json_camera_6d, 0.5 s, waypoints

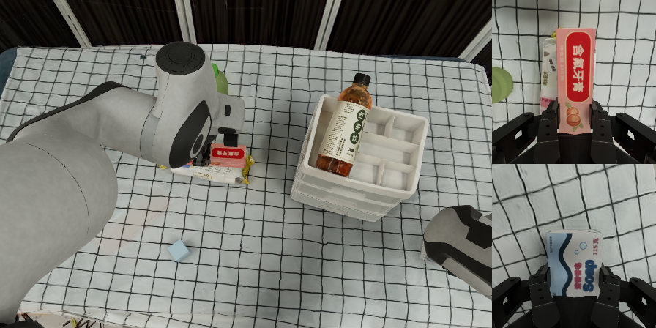R 446 191 792, 0 36 93, -36 87 -34, 51. L -89 -28 813, 1 37 93, -6 93 -37, 31. Camera 871, 0 -37 -93
{"right": {"position": [0.446, 0.191, 0.792], "rotation": [0.931, 0.338, -0.135, -0.364, 0.869, -0.336], "gripper": 0.051}, "left": {"position": [-0.089, -0.028, 0.813], "rotation": [0.998, 0.055, -0.032, -0.062, 0.926, -0.372], "gripper": 0.031}}

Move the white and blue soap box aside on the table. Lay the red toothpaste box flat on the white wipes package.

{"right": {"position": [0.446, 0.201, 0.819], "rotation": [0.932, 0.337, -0.133, -0.362, 0.869, -0.338], "gripper": 0.018}, "left": {"position": [-0.090, -0.019, 0.840], "rotation": [0.998, 0.054, -0.030, -0.061, 0.927, -0.371], "gripper": 0.006}}
